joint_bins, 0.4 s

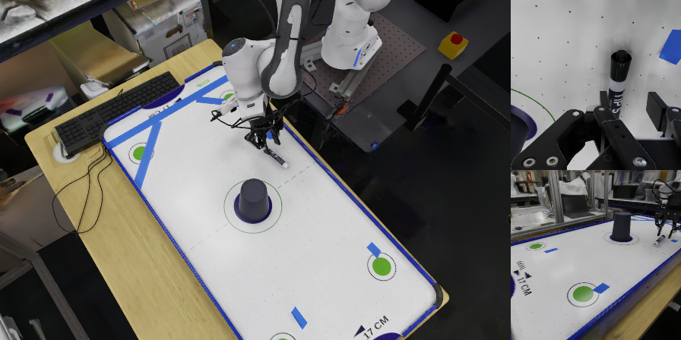R joints -25 15 33 -143 42 153 -127, 444 125 121, -3 42 -91, -100 -8 0, 42. Camera 905 574 1210, -30 -34 -89, -75 66 0

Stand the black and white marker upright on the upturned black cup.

129 130 128 128 128 130 128 122
